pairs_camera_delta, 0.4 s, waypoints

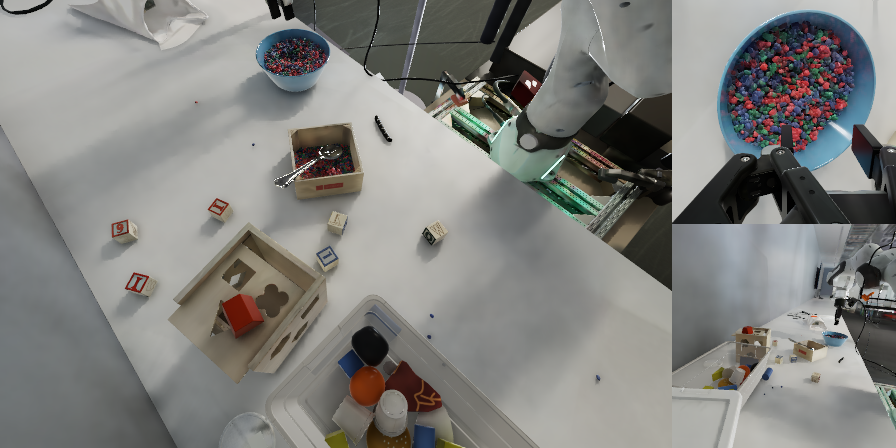R -117 -455 672, 20 67 72, 66 45 -60, 48. Camera 542, 1 -45 -89

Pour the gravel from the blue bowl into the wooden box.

position x=-39 y=-23 z=+35 rotation rx=-1.4 ry=+4.1 rz=-1.1 grip=+1
